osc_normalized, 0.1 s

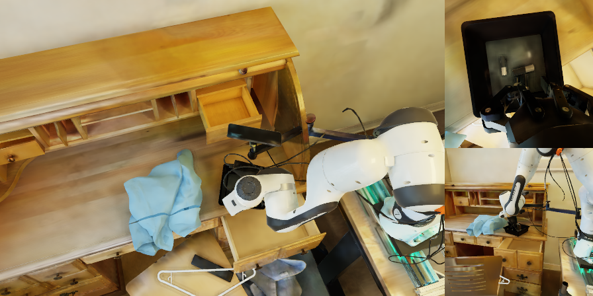R 476 -227 210, -18 -30 -94, -87 50 1, 41. Camera 722 260 1411, -14 -51 -85, -96 27 0

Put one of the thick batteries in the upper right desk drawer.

[0.000, -0.003, -0.014, 0.000, 0.000, 0.000, 0.07]
